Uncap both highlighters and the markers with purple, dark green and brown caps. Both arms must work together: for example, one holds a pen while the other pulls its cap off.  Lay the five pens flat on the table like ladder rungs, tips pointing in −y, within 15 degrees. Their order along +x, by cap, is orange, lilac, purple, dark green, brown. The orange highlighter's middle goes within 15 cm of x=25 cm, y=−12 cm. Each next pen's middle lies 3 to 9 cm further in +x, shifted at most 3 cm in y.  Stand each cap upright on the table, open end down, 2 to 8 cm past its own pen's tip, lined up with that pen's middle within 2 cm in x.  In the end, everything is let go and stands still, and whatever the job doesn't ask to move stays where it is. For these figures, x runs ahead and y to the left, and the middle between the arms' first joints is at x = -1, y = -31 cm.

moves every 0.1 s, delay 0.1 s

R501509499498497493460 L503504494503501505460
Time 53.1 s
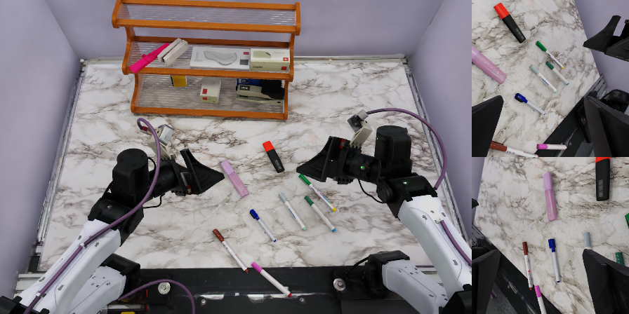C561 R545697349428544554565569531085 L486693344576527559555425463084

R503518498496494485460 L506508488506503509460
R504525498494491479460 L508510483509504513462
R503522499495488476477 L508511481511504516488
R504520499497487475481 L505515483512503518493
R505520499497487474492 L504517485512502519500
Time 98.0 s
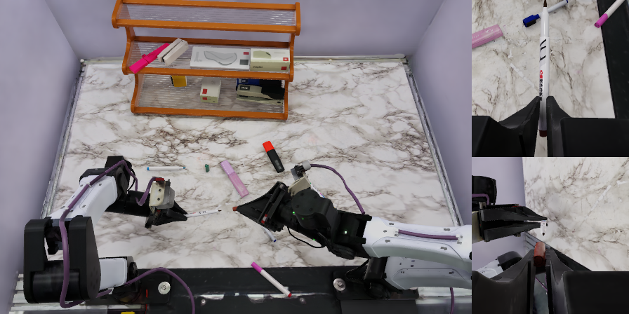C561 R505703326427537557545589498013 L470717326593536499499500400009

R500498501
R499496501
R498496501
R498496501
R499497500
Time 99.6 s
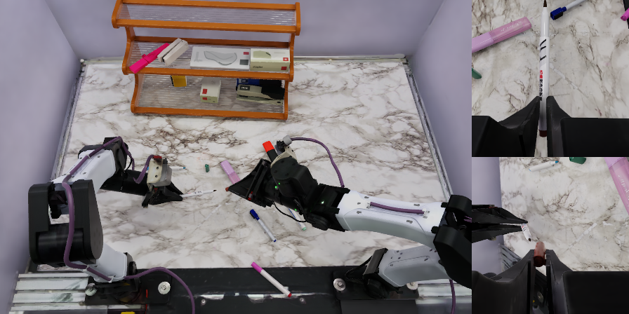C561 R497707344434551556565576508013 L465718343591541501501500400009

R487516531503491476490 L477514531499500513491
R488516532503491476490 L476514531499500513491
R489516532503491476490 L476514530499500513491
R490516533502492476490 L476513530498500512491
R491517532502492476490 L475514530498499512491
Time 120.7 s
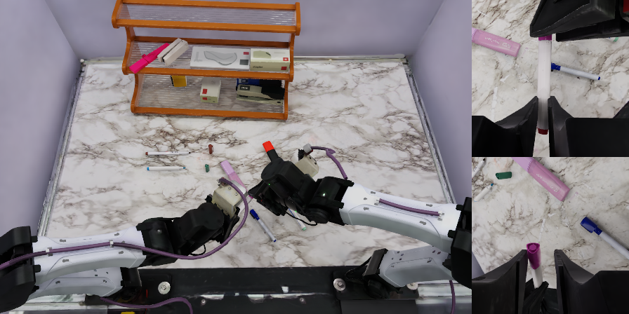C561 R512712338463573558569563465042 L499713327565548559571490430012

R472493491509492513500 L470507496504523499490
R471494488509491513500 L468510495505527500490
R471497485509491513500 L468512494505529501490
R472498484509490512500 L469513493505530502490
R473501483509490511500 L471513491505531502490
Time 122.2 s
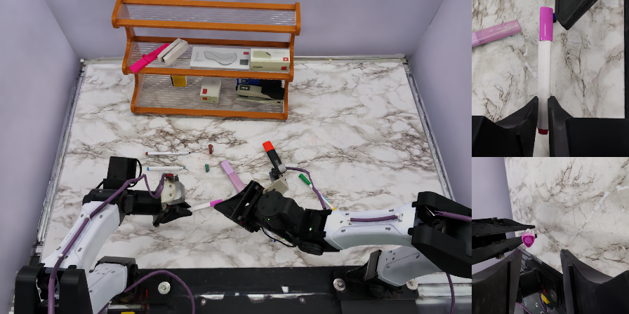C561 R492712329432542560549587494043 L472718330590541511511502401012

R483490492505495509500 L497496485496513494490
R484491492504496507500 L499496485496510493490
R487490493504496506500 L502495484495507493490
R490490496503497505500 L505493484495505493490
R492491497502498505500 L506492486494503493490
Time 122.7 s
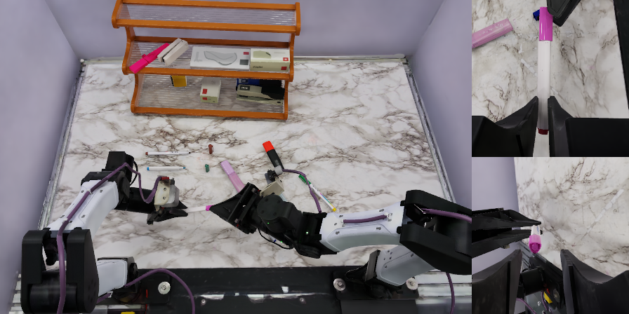C561 R490712328429538559545589498043 L470719329591541502500506400012

R493493497502498504500 L506492489493501494490
R494494497502498503500 L506493490492500494490
R495495496501498502500 L505494492492500495490
R496496496 L504495493493500496490
R497498498 L502497495495500497490
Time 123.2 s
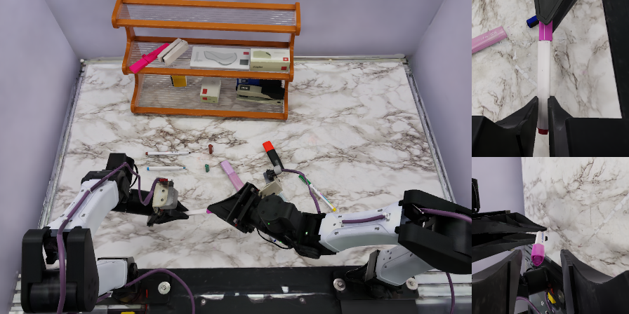C561 R488711328427535558543590499043 L471717327593537499499501400012

R498498499 L501499497
hold
hold
hold
hold
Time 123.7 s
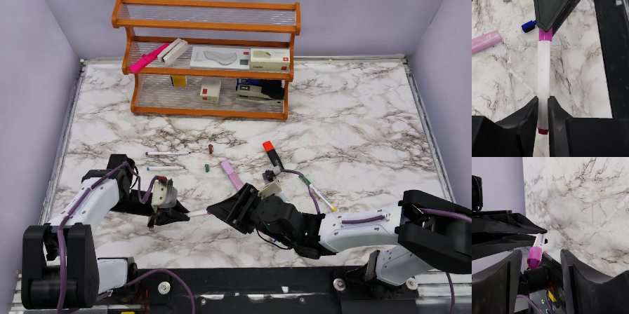C561 R488710327426535558543590500043 L472716326594535499499499400012

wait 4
R498497499500501498494
R497494498500501495494
R497494498500501496460
R500494502500502497462
R504496504501503498474
R504497505501503499490
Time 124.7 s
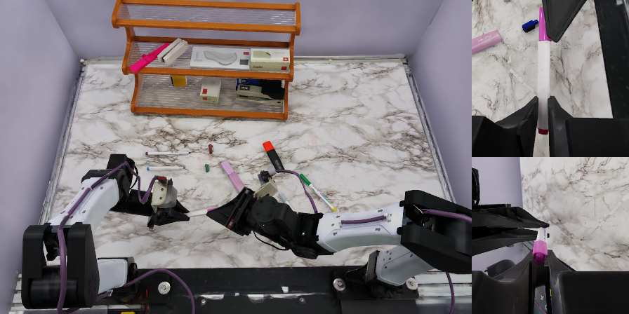C561 R486710325426538556546589500011 L472716326594535499499499400012

R504496505501503499490
R504496505501503499490
R510494504501503499490
R515491504501503500490
R523488504 L499502499
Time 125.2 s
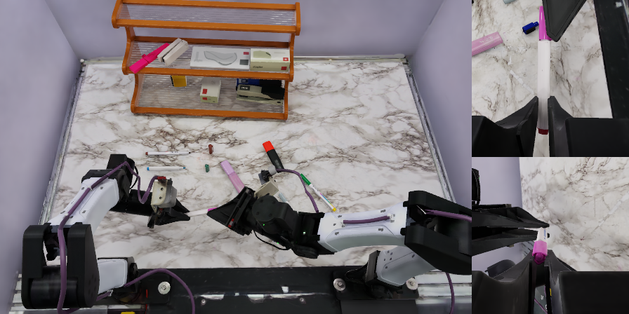C561 R487708325427538557546589500011 L472715326595532499499499400012

R528490504 L497505500500500504490
R528490503 L497506500500500505490
R519497502 L498503499
R517508500498499497490
R516516499498499495490 L502498498
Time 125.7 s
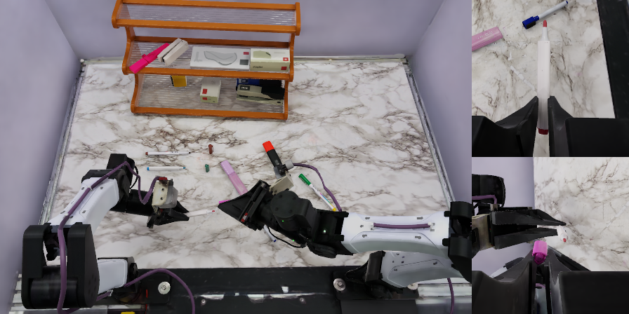C561 R495700326427534560543590501011 L471717326593538499499500400012

R517515499498499495490 L502497498
R515510498498498497490 L502497499
R513509498498498497490 L502497499
R513511498498498497490 L502497499
R512513497497498497490 L502498499
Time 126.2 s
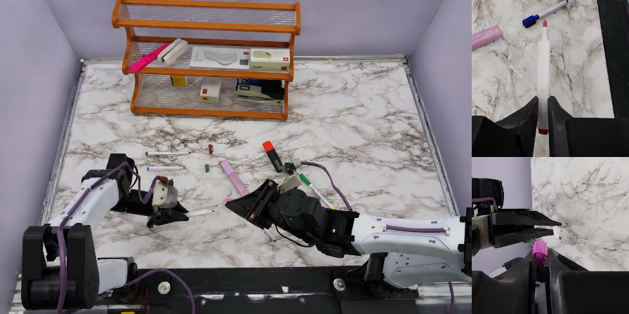C561 R499698327428534560544590501011 L471717326593538499499499400012

R511514497497498497490 L502498499
R508514498497498497490 L502498500
R505514498497498497490 L501498499
R504515498498498497490 L501498499
R503514498498498498490
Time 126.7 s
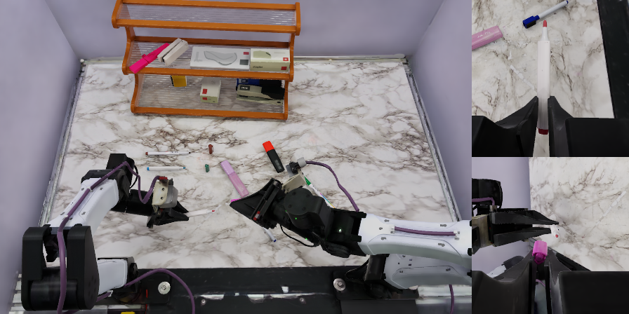C561 R501698326429536560545589500011 L471717326593537499500499400012

R502513498498498498490
R502513498498498498490
R502511499
R501507499
R499503500
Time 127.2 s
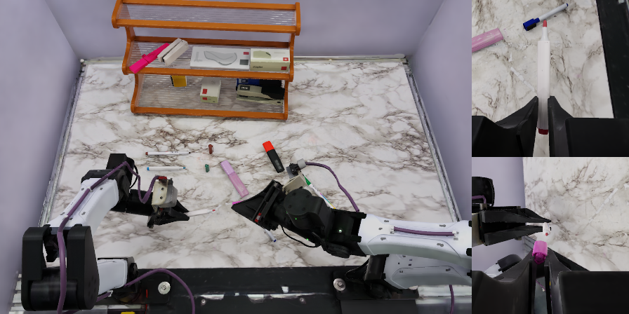C561 R502701326429538559547588499011 L471716326593536499500499400012

hold
hold
R499498501
R499497501
R499497501
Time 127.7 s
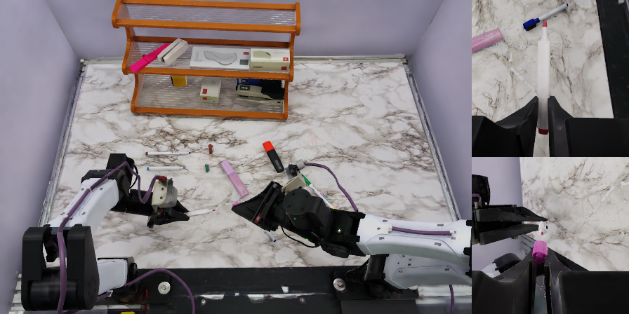C561 R501702326428539558547588499011 L471716326593536499500500400012

hold
hold
hold
R495504508501498494490 L495503506500500502490
R489510515503496487490 L490505513500500504490
R483513523504494481490 L483507521499499507490
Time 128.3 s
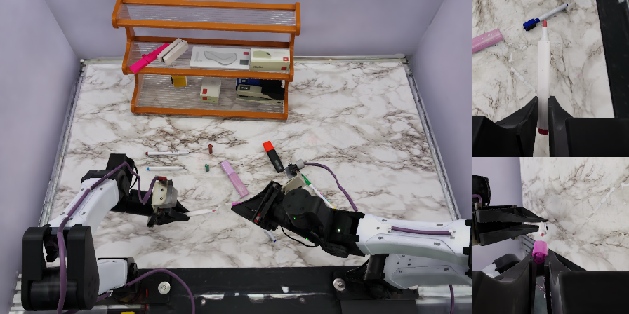C561 R501704328430542558551586500011 L471717326593536499499500400012

R478511525505491477490 L477508529500499511490
R478510525505489475490 L473510531501499513490
R480514524505489473490 L472512529501500515490
R482518523504489472490 L471514527499500515490
R485521522504489471490 L470515527499500516490
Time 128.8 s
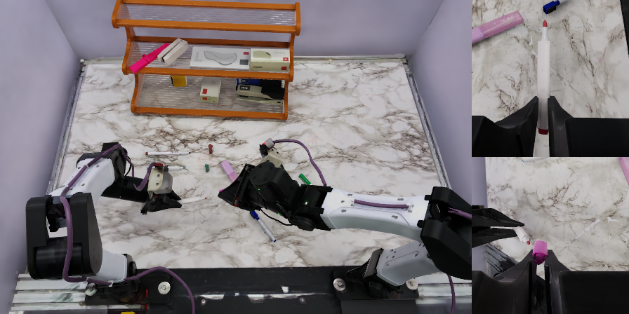C561 R491709339439556555572569510011 L464719337590544501501501400012

R486521523504489470490 L469515527499500516490
R488521524504489470490 L469515527498500516490
R489520524504490470490 L469516526498500516490
R491521524504491469490 L469517526498499516490
R494524524505491468490 L469520525498499516490
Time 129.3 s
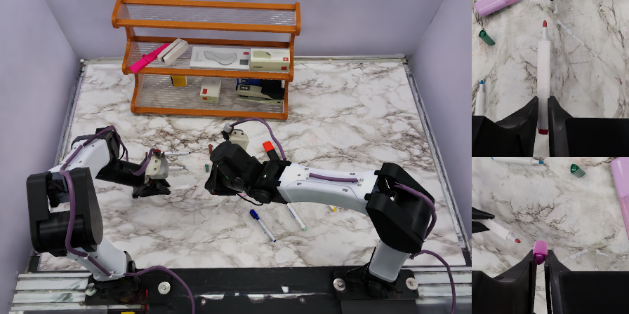C561 R482717349451571551587542524011 L456722348583556502502501400012

R496525524505492468490 L469523525498499516490
R501528520505492468490 L471526523498499515490
R505526517505493470490 L475527520499499514490
R509521512504495475490 L479523515499499513490
R511517506503497481490 L483520512500498511490
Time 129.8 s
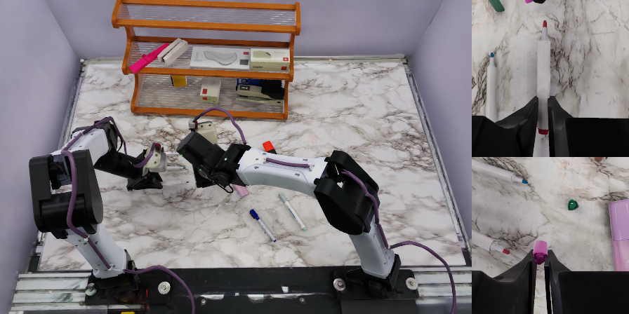C561 R477728358470581551593513535011 L450729353576565501501500400012

R510512502503498487490 L486518511500498509490
R508509501503499491490 L488518509500498508490
R505507501502500493490 L490518505498498507490
R503506500502500494490 L491517502497498506490
R502506499502501495490 L492516500496498505490
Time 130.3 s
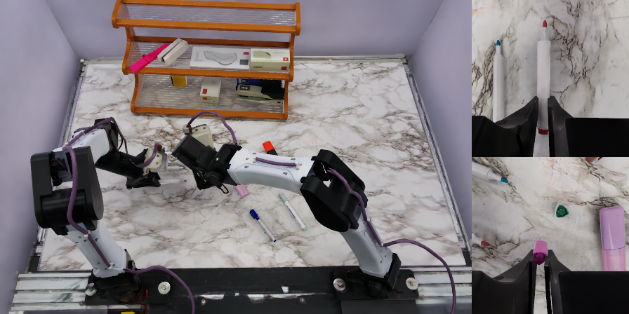C561 R479733359476583551593503537011 L448732356573568503502503400012

R501505500502501497490 L493517499496499505490
R500504500502501498490 L493518499496499505490
R500504500502501498490 L493518499496499505490
R501505499502501498490 L493515499497499505490
R502505498502501497490 L493513499497499505490
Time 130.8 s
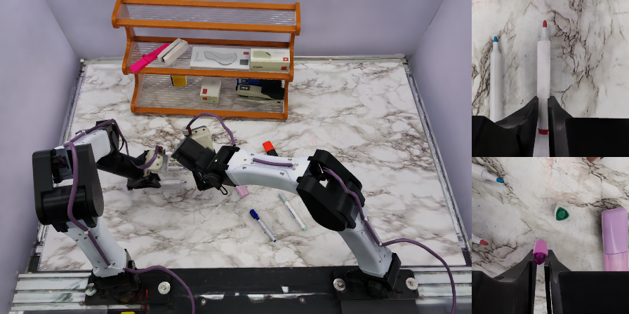C561 R478735359476582552593503537011 L448735356573568503502503400012

R503504498501501497490 L493511499497499505490
R504504497501501496490 L493510499497499505490
R504504497501501496490 L494510498496499504490
R504504497501501496490 L494509498496499504490
R504503496501500497490 L495508498496499504490
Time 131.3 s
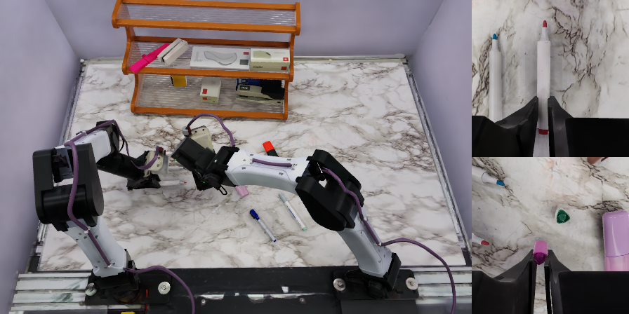C561 R478735360477582553593502537011 L447737356572570502502501400012

R503501496 L496505499498499503490
R503501496 L497502501
R503501497
R504501498
R503500499
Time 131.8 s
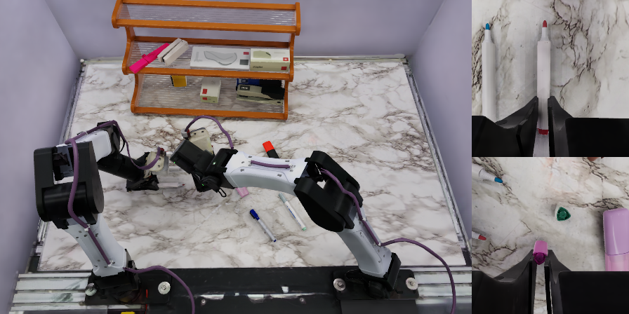C561 R479736359479582553593500537011 L446738356570571502503500400012

hold
R500498500
R499497500
R499497500
R499497500
R499497500
R499497500
R499497501
R499497500
R499498501 L501500500
R499499501 L501501500
R499499501500500500531 L501501500500500499519
R499499500500500500531 L501501500500500499519
R499499500500500500527 L501501500500500499518
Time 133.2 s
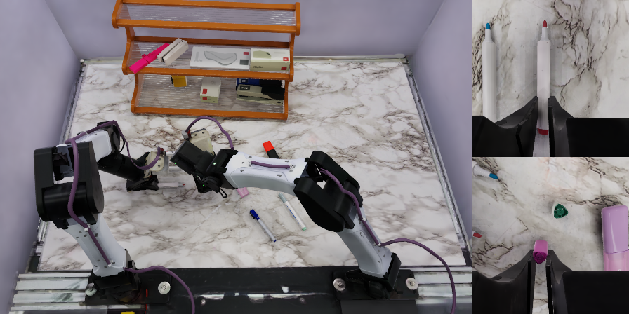C561 R479736359480583553593499537040 L446738356570572502503500400029

R499499501
R499498501
R498498501
R498498501
R497493503501500502500 L501494501502500500500
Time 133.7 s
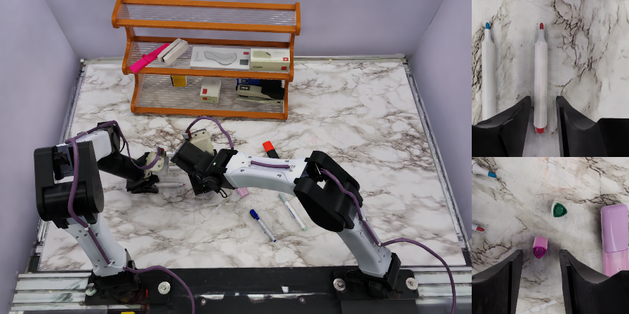C561 R480736359480583552593499537041 L446738356570572502503500400030

R495487506502500503500 L501489502504500500500
R494477506503500506500 L502479502508500501500
R493466507504500508500 L502468502512500502500
R493459507503501511500 L502460503511492501500
R494457506502502513500 L501459504507484500500
R498461506500503514500 L505464502501476499500
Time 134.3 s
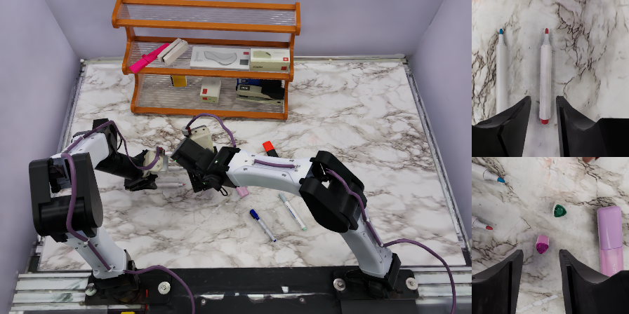C561 R478729359475580555593503537041 L446729356568572512507509401030

R503469507498504514500 L510469501498473497500
R509478508496505514500 L516474502497471497511
R513484512495505514500 L522478504497470497511
R515487514496505515500 L524484506497468498508
R514487514496505516500 L523488508498466499500
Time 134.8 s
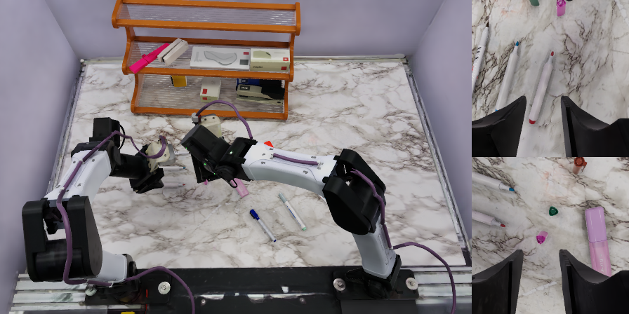C561 R483721361469578554593514534041 L454721354565570527535504406040

R513487514497504517500 L521490511499465500500
R511485515497504518500 L520490514500463500500
R510486516498504519500 L519490517501462500500
R510487516498504519500 L519490518502461499500
R510488516498504519500 L518490519503461499500
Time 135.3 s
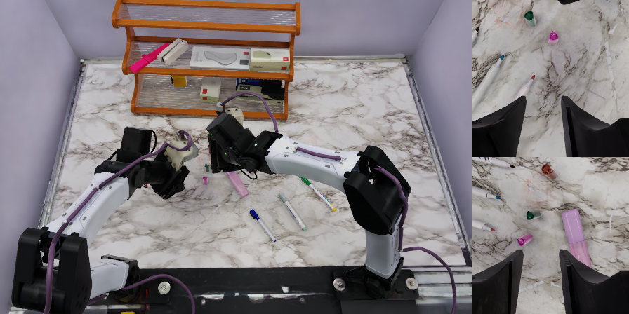C561 R492719366461575553592528527041 L467722352552575542565497424040

R510488515498503518500 L518489519504460498500
R510488516498503519500 L519488519505460498500
R511488516498503519500 L519488519506460498500
R511488515498503519500 L519489519505460498500
R511487515498502518500 L519488521506459497500
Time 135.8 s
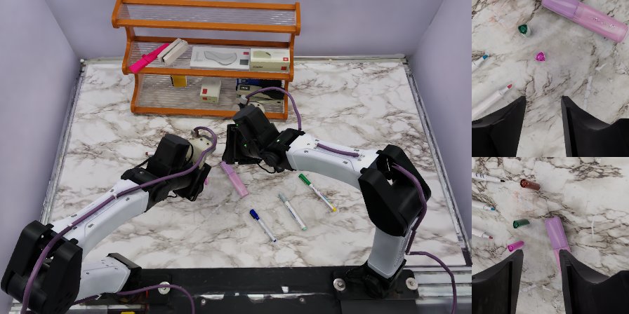C561 R500718371454571553589542521041 L477724350534578552586496450040

R511486515498502518500 L521484524507459496500
R511486515499502519500 L522482524508459496500
R512487514499502519500 L522485521508460496500
R512487513499502519500 L521489518507460497500
R511485514499501518500 L519492515506461498500
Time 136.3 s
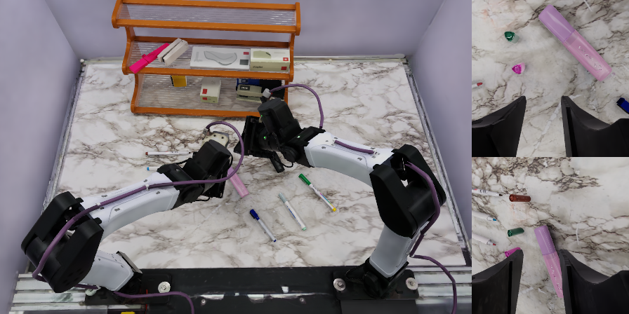C561 R507718376448567553584553515041 L488724352516579560598496480040

R511484514499501518500 L518493515506461498500
R511484514499501518500 L517495514507461498500
R512486512499501518500 L516497512507462498500
R506487508500500515500 L507495511508470499500
R504487506501499514500 L504495511508473500500
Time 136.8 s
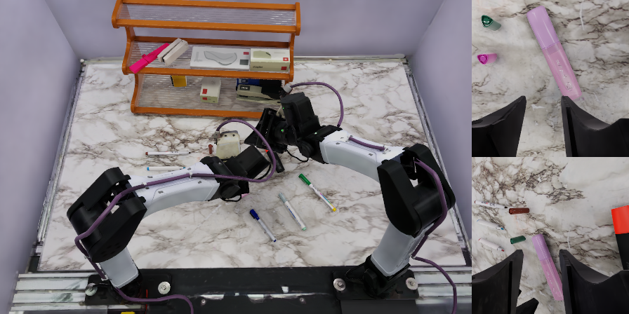C561 R514716381442561554576564509041 L498728353494581559598495517040

R502486506501499513500 L502494511508475500500
R504487506501499512500 L506494512508477500500
R503488505501499510500 L505494510508482501500
R503489505501499509500 L501494509508484502500
R501490503501499509500 L500492510509486502500
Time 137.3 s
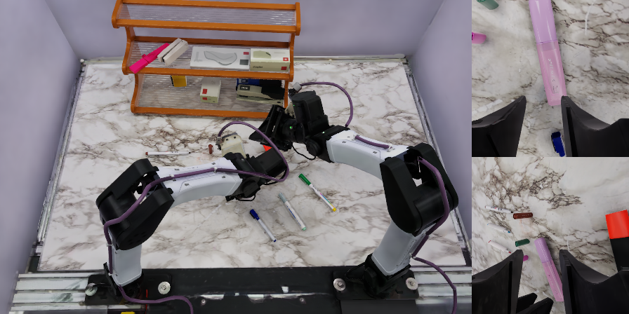C561 R516715383439557555572569508041 L501731353482582555593495537040

R501490502501499509500 L502492512509487502500
R503491503501499509500 L503492511509488502500
R503491503501499508500 L503492511508488502500
R503490504501499508500 L503492511508488502500
R501491502501499507500 L500491511509491502500
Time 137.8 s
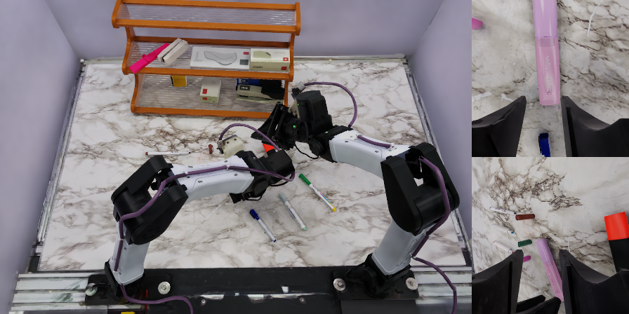C561 R517715384437555554569572507041 L504732353476582552587495549040

R500491501501499507500 L498490510509494503500
R499492500501499506500 L496488510509496503500
R499492500502499506500 L496487511509498503500
R499492501502499505500 L497487512509498503500
R499492501502499505500 L497487512509499503500
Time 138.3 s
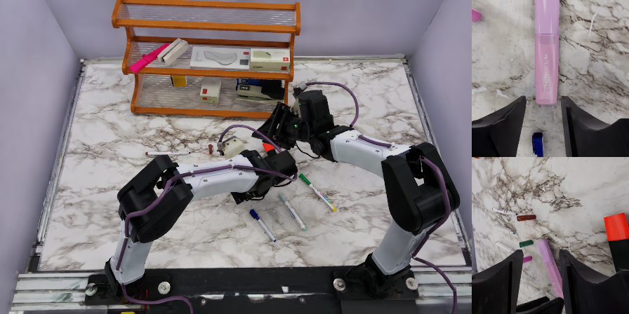C561 R517715384436555554568573507041 L504733353474582551585494552040

R499492501502499505500 L498488512509499503500
R499493501501499504500 L498490509507499503500
R499496500 L498493507505499502500
L498496504503499501500
L498499502
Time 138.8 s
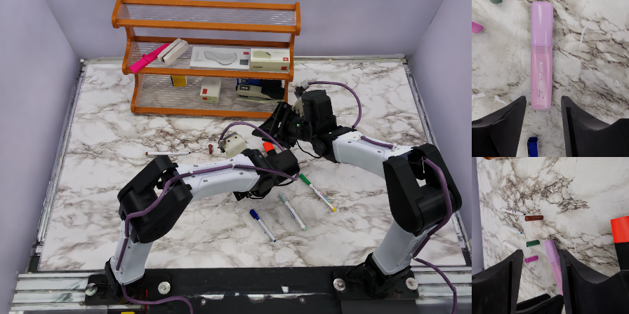C561 R517712384433551555564576508041 L504730356472578556585492553040

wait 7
L499501499
L499501498
L499501498
L499508498498500502500
L499513498498500503500
L499514498498500503500
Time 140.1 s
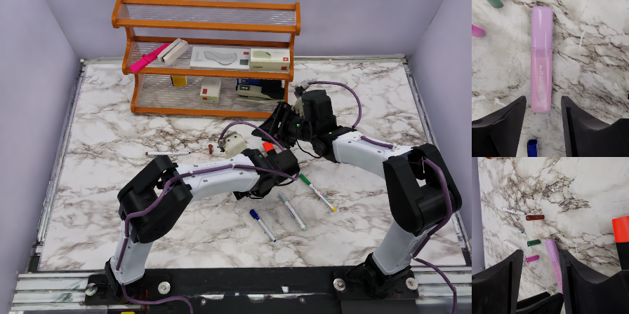C561 R517712384433551554564576508041 L503730356471577557585493553040

L499516499497500504500
L500515500498500503500
L500514500498500503500
L502512500
L502511501498500502500
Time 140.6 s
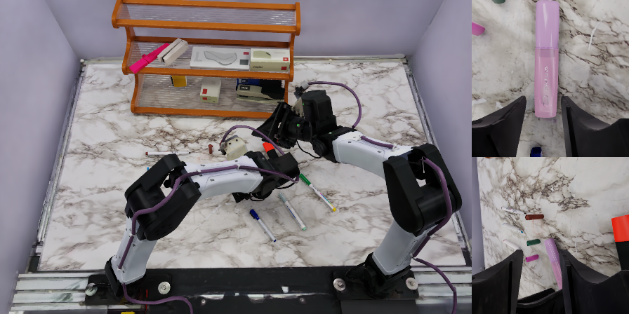C561 R517713384433551554565576508041 L503735355468577555585498553040

L503511501
L503511502
L505507502
L505504502
L505502502
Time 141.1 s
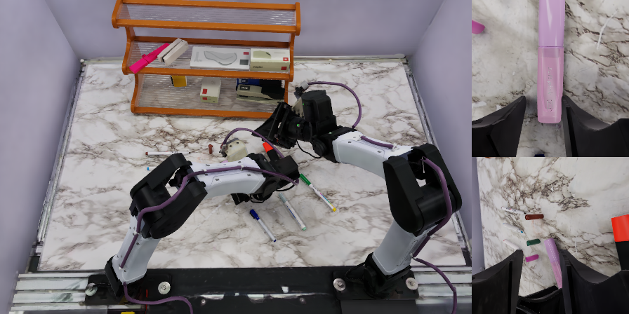C561 R517713384433551554565576508041 L502737355466577553585501553040

L505502502
L505502502
L505502502
L505502502
L504502502
L503501502
L502500501
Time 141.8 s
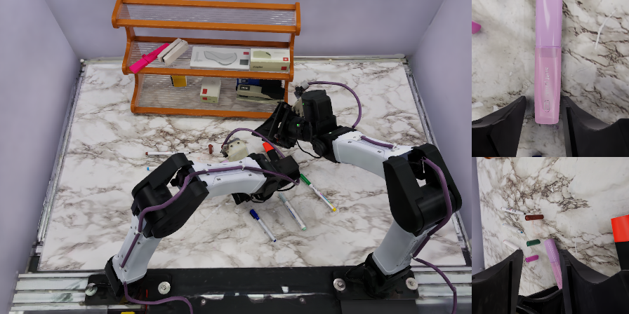C561 R517712384433551554565576508041 L503738355466577554585500553040

L502500500
hold
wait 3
L500501500
L500502500
L500502500500500501460
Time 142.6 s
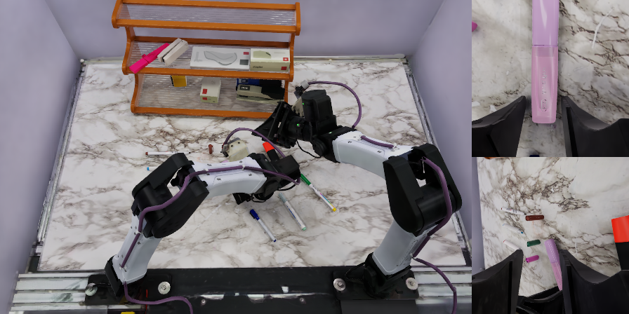C561 R517712384433551554565576508041 L503738355467578553585500553034

L500501500500500501460
L500500500500500501473
L499500500500500501476
L498500499500500501476
L497500499500500501476
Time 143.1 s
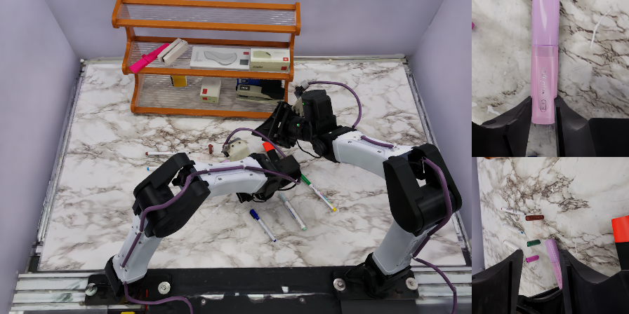C561 R517712384433551554565576508041 L504738356467578554585500553024

L499494500501500500490
L500489501501500498490
L500479502503500496490
L501468502505500493490
R499500494500500500513 L502461502507508492490
R498499488500500501513 L502457502508516492490
R497497481500501502510 L500459501508523494490
R496496473500501503500 L503463503509527495490
R493494466500501504500 L503467502509529496490
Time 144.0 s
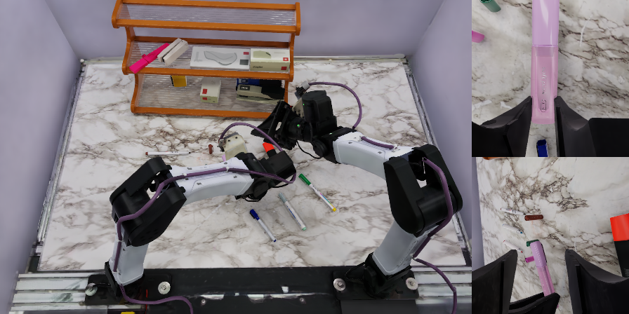C561 R517713382434551555565576507053 L502728355480576562592492540024

R491492466500501505500 L503469500509530495490
R492492467500501506500 L500471497509531495490
R493494468500502506500 L499472496510531494490
R494495468499502505500 L496475495510531494490
R493495468499502505500 L495478495511531494490
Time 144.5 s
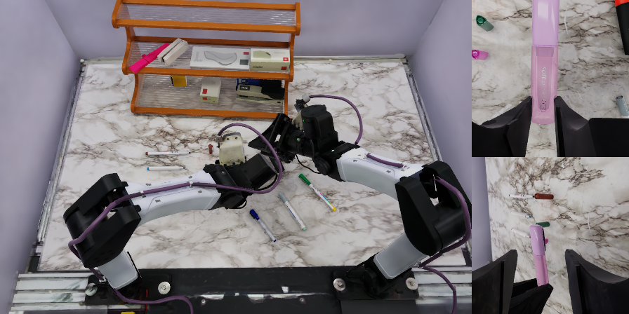C561 R514710369432548555561579506053 L498721351507572569599488503024

R494494468500502505500 L494481494511531493490
R495495468500502505500 L495483493511532493490
R495497468499502505500 L496484493511532493490
R495497469499502505500 L497484492512533492490
R495498469499502505500 L497485491512533492490
